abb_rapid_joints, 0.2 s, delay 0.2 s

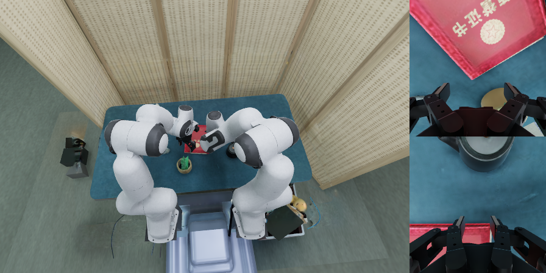R joints 7 6 17 -150 -6 155 78, 396 -68 75, 0 -1 -100, -100 8 0, 40. L joints 0 14 -18 -140 7 137 -30, 393 114 58, -25 9 -96, -62 -78 9, 85. Camera -190 -9 1214, 50 0 -87, -4 -100 -2
T_ROB_R: MoveAbsJ [6.9,6.5,17.2,-149.6,-5.6,155.5,78.4], vmax, fine, tool0;
T_ROB_R: g_MoveTo 40.0;
T_ROB_L: MoveAbsJ [0.1,13.7,-18.2,-140.2,6.8,137.5,-29.9], vmax, fine, tool0;
T_ROB_L: g_MoveTo 85.0;

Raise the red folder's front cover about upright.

T_ROB_R: MoveAbsJ [7.9,9.8,16.6,-147.9,-7.5,156.9,80.8], vmax, fine, tool0;
T_ROB_R: g_MoveTo 40.2;
T_ROB_L: MoveAbsJ [0.1,13.7,-18.2,-140.2,6.7,137.5,-29.9], vmax, fine, tool0;
